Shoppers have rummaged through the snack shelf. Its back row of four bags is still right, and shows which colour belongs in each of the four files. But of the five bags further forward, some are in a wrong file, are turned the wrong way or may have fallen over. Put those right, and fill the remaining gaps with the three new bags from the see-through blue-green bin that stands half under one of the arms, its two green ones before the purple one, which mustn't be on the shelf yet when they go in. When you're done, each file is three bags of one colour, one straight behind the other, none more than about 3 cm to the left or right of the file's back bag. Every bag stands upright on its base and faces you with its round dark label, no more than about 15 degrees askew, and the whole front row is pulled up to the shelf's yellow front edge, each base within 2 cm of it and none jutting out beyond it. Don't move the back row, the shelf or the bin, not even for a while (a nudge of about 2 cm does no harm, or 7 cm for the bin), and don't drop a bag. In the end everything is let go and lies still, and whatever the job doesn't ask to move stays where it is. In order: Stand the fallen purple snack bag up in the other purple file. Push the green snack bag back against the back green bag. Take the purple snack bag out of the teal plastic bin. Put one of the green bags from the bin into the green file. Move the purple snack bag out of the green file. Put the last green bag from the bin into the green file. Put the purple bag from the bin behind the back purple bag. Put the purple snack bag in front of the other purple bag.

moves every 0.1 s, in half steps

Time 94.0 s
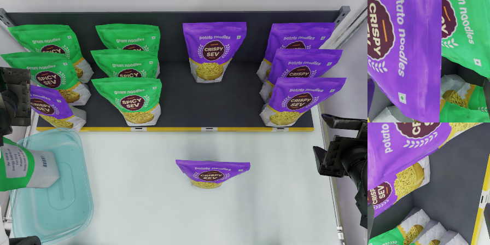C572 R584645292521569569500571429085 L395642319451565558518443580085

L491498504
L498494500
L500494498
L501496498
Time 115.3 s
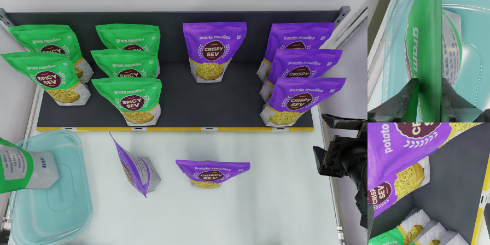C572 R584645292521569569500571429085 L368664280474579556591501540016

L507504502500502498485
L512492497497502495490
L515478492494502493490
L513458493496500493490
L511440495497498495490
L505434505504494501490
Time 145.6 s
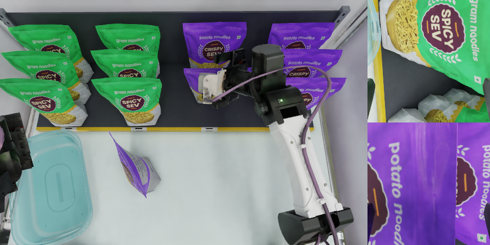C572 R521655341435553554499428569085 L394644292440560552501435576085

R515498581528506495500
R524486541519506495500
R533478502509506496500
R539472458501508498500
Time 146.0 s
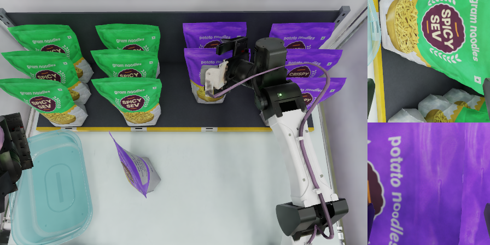C572 R524652351435544562498418557085 L394644292440560552501435576085

R539466425495506497500
R531468406496506499500
R523464406
R516488420496504499500
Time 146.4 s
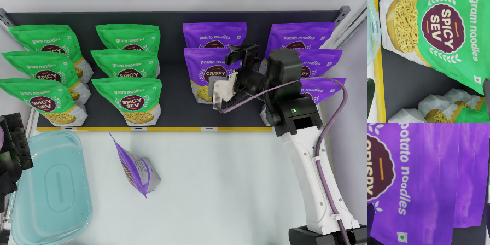C572 R527646341436543563499417555085 L394644292440560552501435576085

R512510438492504500500
R507522461489504498500
R506530474485504497500
R504524481487504499500
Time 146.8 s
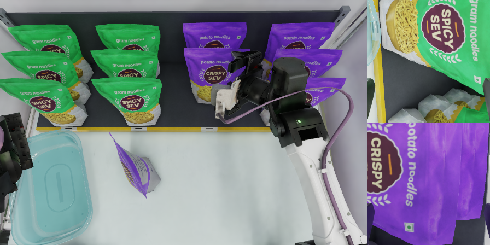C572 R528645336435542564499416554085 L394644292440560552501435576085

R504520481487506499500
R504520481487504499500
R504522481487506499500
R508522482487506499500
R508520484489506498500
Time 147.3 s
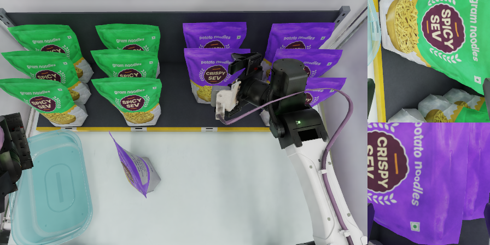C572 R529646335436543563499417556085 L394644292440560552501435576085

R507510488491506498500
R505506495496504499500
R503504497
hold
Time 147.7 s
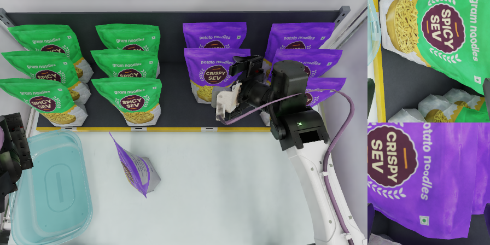C572 R530647333437545563500419558085 L394644292440560552501435576085

hold
hold
hold
R489504490487508507475
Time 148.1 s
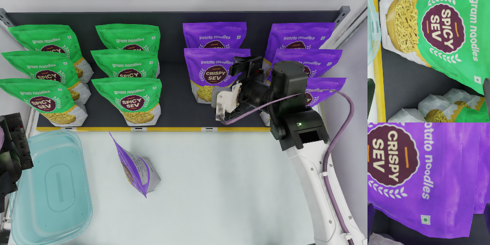C572 R530647333437546563500419558085 L394644292440560552501435576085

R483510480477514514475
R461510458460524522482
R445504441450530531500
R421496420440540539500
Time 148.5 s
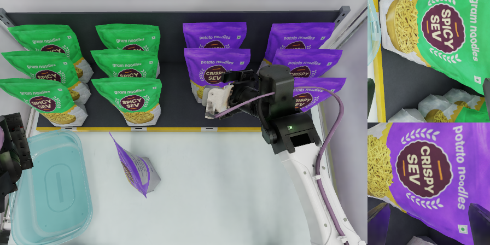C572 R523652327439552559513433573061 L394644292440560552501435576085

R408484407435548545500
R399474397433554547500
R396472392433558547500
R396474394433562547500
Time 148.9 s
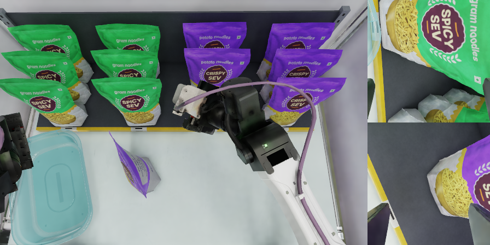C572 R505650311440559554540463584061 L394644292440560552501435576085

R398480393435564547500
R399482397437562544500
R399486399439562544500
R404484410446558540500
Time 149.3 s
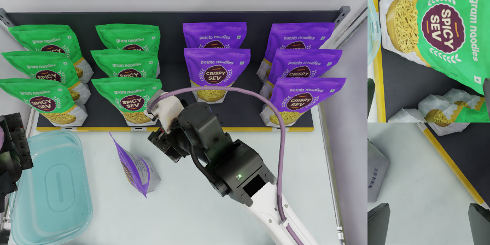C572 R487646292440562551563498577061 L394644292440560552501435576085

R406492420451554537500
R417502436458548529500
R421510447461542524500
R433512463470534520500
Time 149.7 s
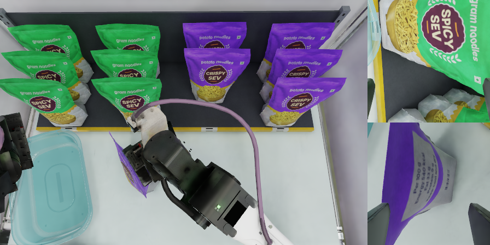C572 R475644278440563549575523562061 L394644292440560552501435576085

R441510469475530516500
R456508480484520510500
R462506489491514506500
R474508502497508503500
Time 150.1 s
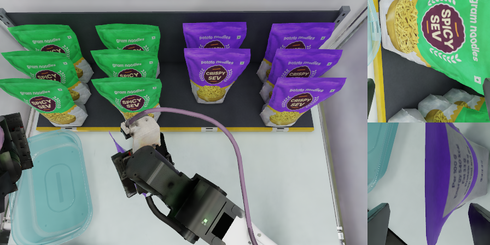C572 R469644272440564549578533553061 L394644292440560552501435576085

R482510511498506500500
R485510516
R485510516
R486508518
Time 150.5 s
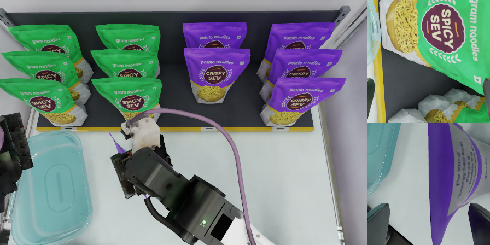C572 R469644271441564549579534552061 L394644292440560552501435576085

R486508518
R487508515
R494508510
R499500504
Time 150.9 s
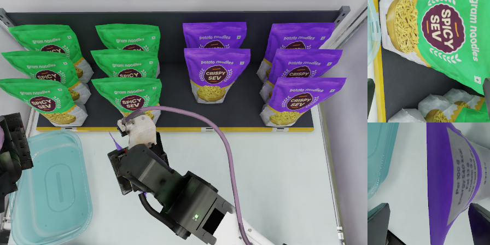C572 R467646273442565549580533551061 L394644292440560552501435576085

R500494502
R500494500
R500494500
hold
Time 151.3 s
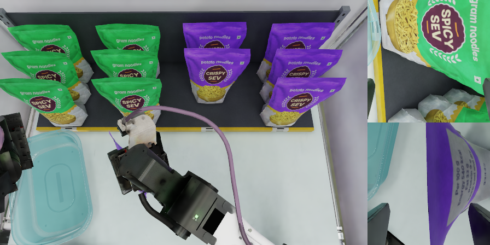C572 R467646273442565549580533551061 L394644292440560552501435576085

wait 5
R492514502503500497500
R484530504504500493500
R475552506505500488500
R468574506504500483500
R469584508502500481500
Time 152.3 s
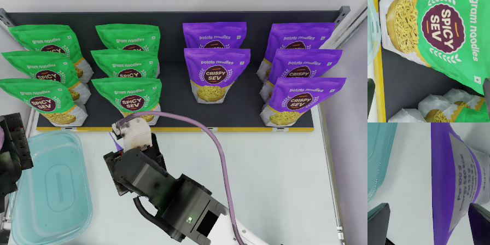C572 R464648273443564551580529552061 L394644292440560552501435576085

R474584510502500481500
R487572513496498483500
R498558517492498483500
R508556523486496483500
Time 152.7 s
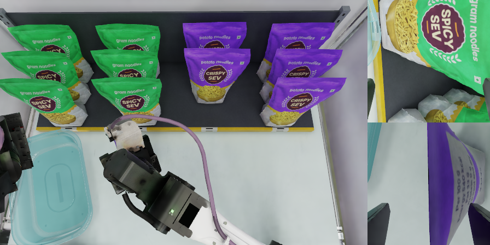C572 R461657275448569550582524552061 L394644292440560552501435576085

R516554523479494482500
R532544523480494484500
R542536521482494486500
R546528513485494489500
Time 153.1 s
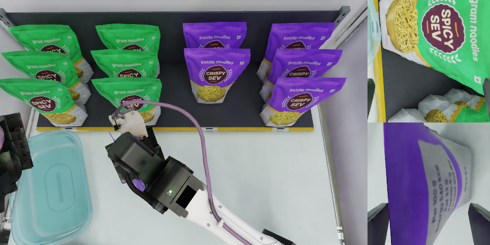C572 R465661280452574546583522551061 L394644292440560552501435576085

R544518510490494492500
R532514505491494496500
R527514500493496496500
R521514495493498496500
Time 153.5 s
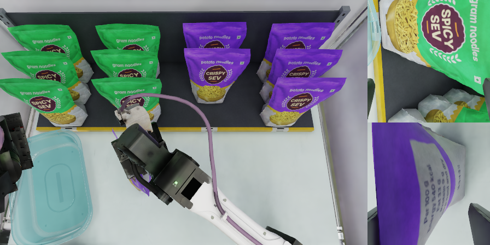C572 R467662282451576544582523552061 L394644292440560552501435576085

R518510491495498495500
R518506491495498495500
R518506491495498495500
R517506494495500497500
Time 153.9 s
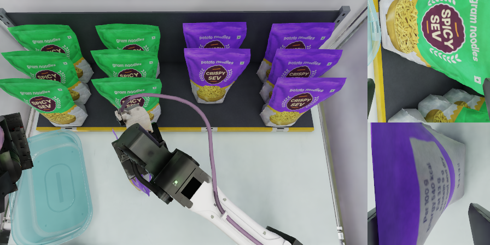C572 R468663282451576542582523553061 L394644292440560552501435576085

R517504494
R513502495
R505498497
hold
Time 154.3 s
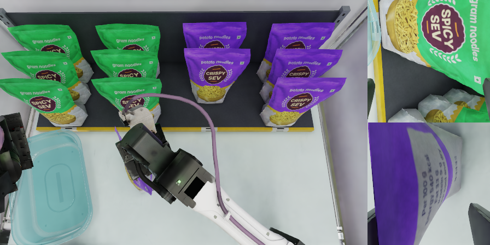C572 R470663281452577541582523552061 L394644292440560552501435576085

hold
hold
R500498502500500500460
R503496505500500500460
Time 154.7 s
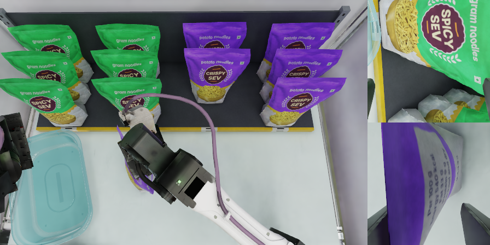C572 R470663281452578541582523552036 L394644292440560552501435576085

R508496508502500500460
R509492510502500500477
R507490513502500500482
R507490511502500501485
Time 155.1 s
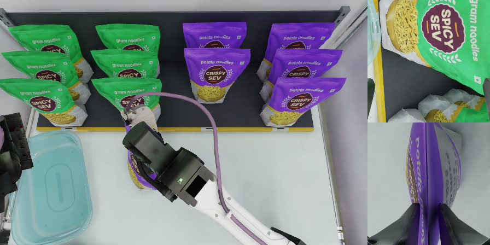C572 R471663281452578540582523552014 L394644292440560552501435576085

R507490511504500501486
R502490510504500501486
R503478505
R504464501505500505490
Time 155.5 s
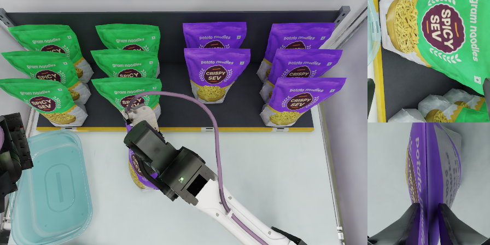C572 R472663281453579540582523552014 L394644292440560552501435576085

R503448497508500506490
R497434497511502512490
R491426498512502516490
R481420505517500520490
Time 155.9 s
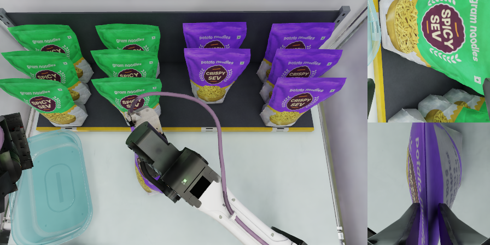C572 R475662279456582538583520551014 L394644292440560552501435576085

R473422509518500522490
R472430511518500522490
R472436513516500523490
R472442513515500521490
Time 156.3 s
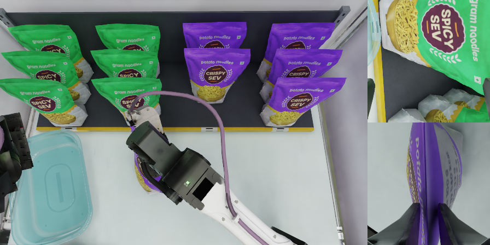C572 R475660279456581539583521552014 L394644292440560552501435576085

R472442513515500521490
R472442511515500521490
R474444512515500521490
R476454512512500518490
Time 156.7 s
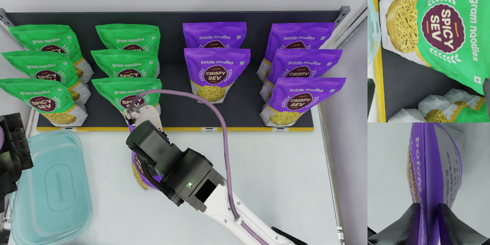C572 R474657280453578541582522552014 L394644292440560552501435576085

R480466509510500514490
R487472505507500511490
R490484502504500507490
R496492499
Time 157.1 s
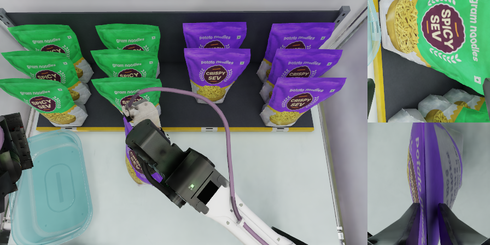C572 R472653281449574544581524553014 L394644292440560552501435576085

R497496497
R499498496
hold
hold
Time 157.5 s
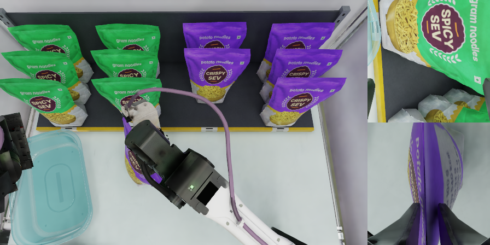C572 R472653281449574544581524553014 L394644292440560552501435576085

hold
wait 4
R511498503505488497490
R522494505513474493490
R545488514521456487490
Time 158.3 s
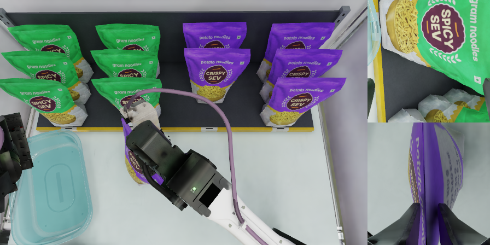C572 R473651281447573544578522558014 L394644292440560552501435576085

R560490518528442481490
R584498533537430475490
R600510540541422467490
R606518540547418464490
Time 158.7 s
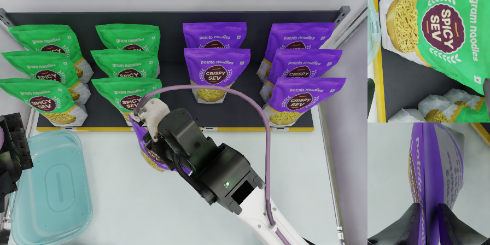C572 R486646285442570541561505579014 L394644292440560552501435576085

R608520538549416463490
R610526531549418463490
R608524531547420466490
R600528531543428467490
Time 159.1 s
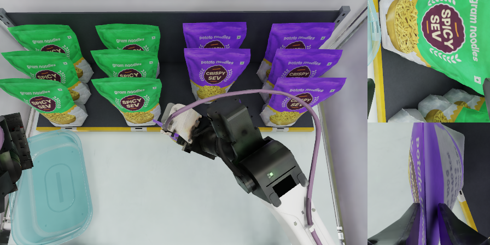C572 R505645291440569540534477591014 L394644292440560552501435576085

R592532533540434468490
R578542533530444470490
R567550531518452473490
R547552534507464480490
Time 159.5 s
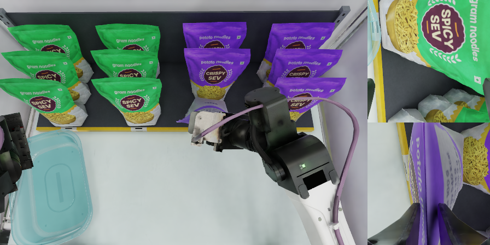C572 R518644297441569541515459590014 L394644292440560552501435576085

R530554538499474486490
R511550538494480491490
R496548542488486495490
R492546533489486497490
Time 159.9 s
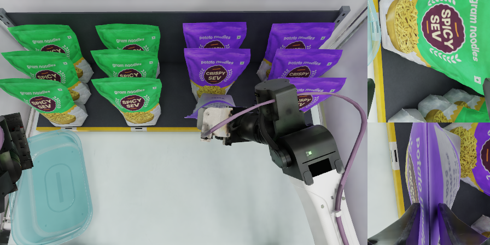C572 R523646302442571540508456589014 L394644292440560552501435576085

R491542521489488498490
R494542510489488498490
R496540507489490498490
R496540507491490498490
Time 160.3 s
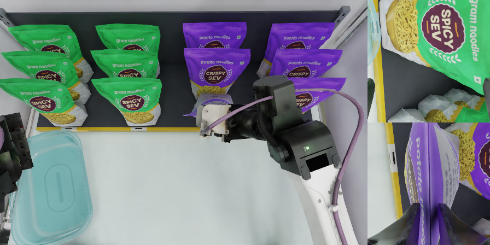C572 R522646303441571539507456590014 L394644292440560552501435576085

R496540507491490498490
R496540507491490496490
R495538505491492496490
R497530503491496498490
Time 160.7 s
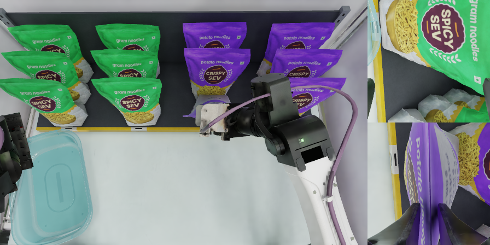C572 R522650304441572535503458591014 L394644292440560552501435576085

R499514496
R502500493
R502498493
R503494495
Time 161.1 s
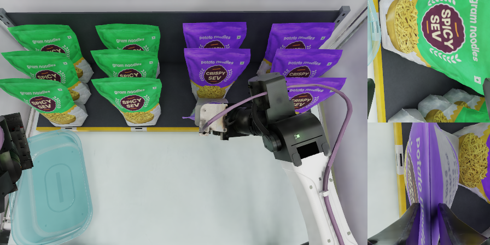C572 R522652304441573533503461592014 L394644292440560552501435576085

R501492496
R501488498
R501488498
R501488498
R501488498
R501488498
R501490498
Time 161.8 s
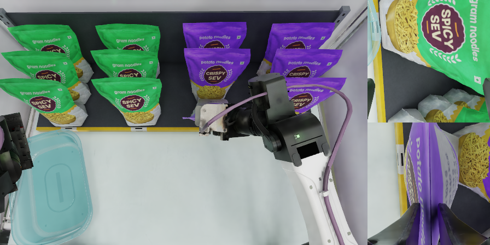C572 R522652304441573533503461592014 L394644292440560552501435576085

R501492498
R500494500
hold
R499502502
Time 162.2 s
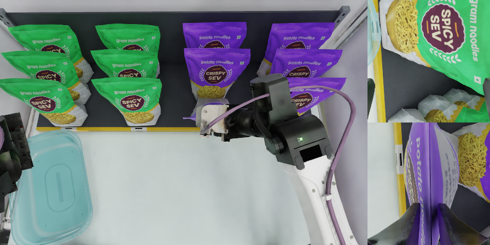C572 R522651303440573534503460591014 L394644292440560552501435576085

R499504502
R499504502
R499502502
R499502502
R499502502
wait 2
R497520513496500499490
R495538524491500498490
R494550528487500499490
R494560534485500497490
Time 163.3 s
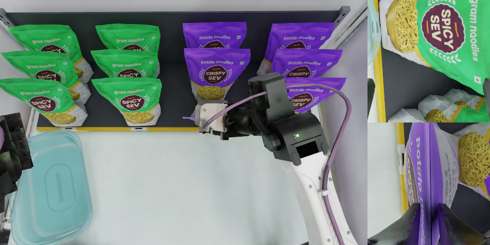C572 R522654305441574532503463593014 L394644292440560552501435576085

R495550530487500499490
R495534522492500500490
R495514514
R496510509
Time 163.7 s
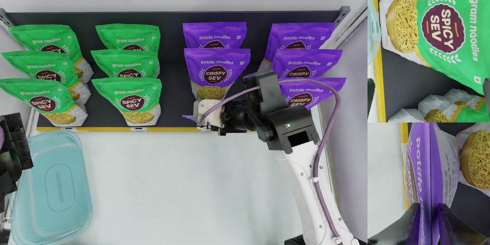C572 R522658307442576529503466594014 L394644292440560552501435576085

R496510509
R496510509
R496510509
R496510509
R496510509
R497510505
R499510502
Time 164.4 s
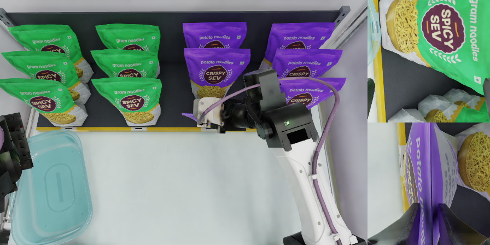C572 R521658308441575530504466594014 L394644292440560552501435576085

R500510500
R498510500
R498510500
R498510499
R500508498
R500508498
R500508498
R500508498
R500508498
R500508500498498499540
R500508502498498500540
R502504516504498499540
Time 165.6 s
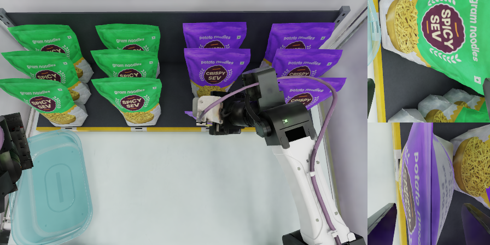C572 R520659310440574530503464593052 L394644292440560552501435576085

R507498521508500498535
R510488543520500499531
R515480562529502499520
R518476576534502498500
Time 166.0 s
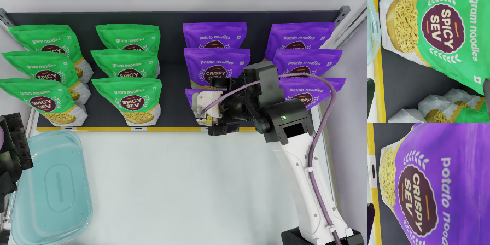C572 R520657317438569537502454589084 L394644292440560552501435576085

R520476584536502497500
R524470566534502496500
R528458549534502496500
R537440499532504496500
